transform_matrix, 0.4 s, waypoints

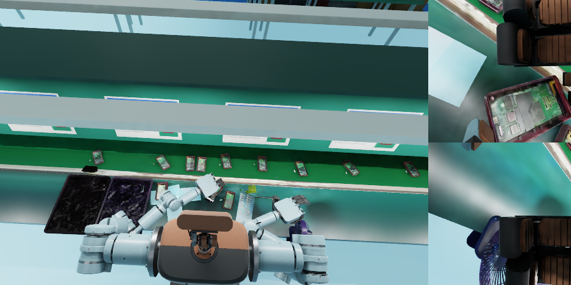R 276 -418 130, -2 -3 -100, -3 100 -3, 145, tips -79 -43 124, -126 -204 92, -101 -217 86, -14 -82 62, 5 -92 52. L 393 -12 45, 6 25 -97, 87 -48 -7, 107, tips -72 59 116, -104 184 107, -75 188 107, -12 82 61, 8 92 53. Camera -143 -18 1338, 57 0 -82, 4 -100 3
right matrix: -0.999 -0.034 -0.024 0.276 -0.033 0.999 -0.029 -0.418 0.025 -0.029 -0.999 0.130; gripper: 0.145; thumb: -0.079 -0.043 0.124; index: -0.126 -0.204 0.092; middle: -0.101 -0.217 0.086; ring: -0.014 -0.082 0.062; little: 0.005 -0.092 0.052
left matrix: 0.482 0.874 0.065 0.393 0.839 -0.482 0.254 -0.012 0.253 -0.068 -0.965 0.045; gripper: 0.107; thumb: -0.072 0.059 0.116; index: -0.104 0.184 0.107; middle: -0.075 0.188 0.107; ring: -0.012 0.082 0.061; little: 0.008 0.092 0.053

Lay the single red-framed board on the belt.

right little: 0.006 -0.092 0.053
left matrix: 0.372 0.927 0.051 0.440 0.894 -0.372 0.248 0.012 0.249 -0.046 -0.968 0.051; gripper: 0.099
